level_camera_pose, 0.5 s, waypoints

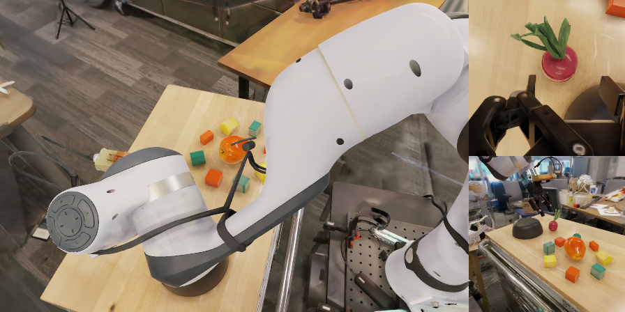R -170 627 317, 3 86 50, 99 5 -15, 68. Camera 722, 0 81 59, 100 0 0
R458657329503586550599505485068

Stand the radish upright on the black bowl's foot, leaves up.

R457660330508586551599500484068
